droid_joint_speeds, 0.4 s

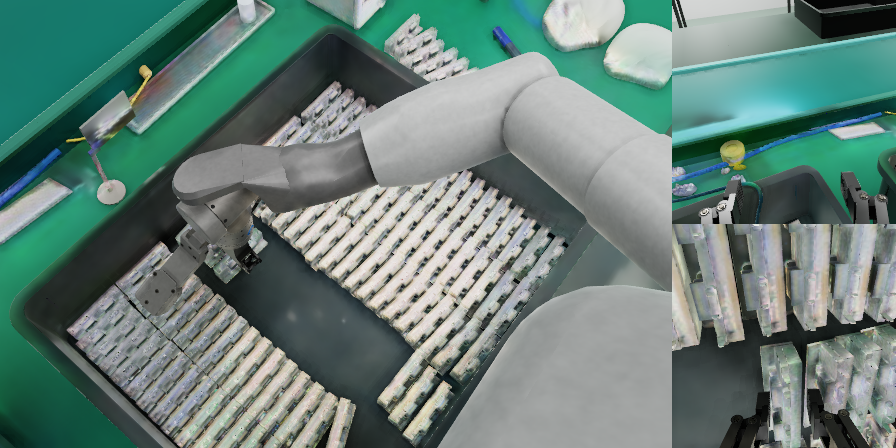R joints 61 26 -86 -74 -10 53 59, 486 -144 52, 19 -9 -98, 98 -5 19, 28. L joints 12 27 -29 -125 -30 45 -25, 470 327 352, 93 -27 -24, -27 -96 1, 72. Camera 139 58 907, 27 -35 -90, -79 -62 0

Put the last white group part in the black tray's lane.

[0.06, 0.06, 0.00, -0.13, 0.00, 0.06, 0.07, 0.63, 0.00, 0.00, 0.00, 0.00, 0.00, 0.00, 0.00, 0.00]
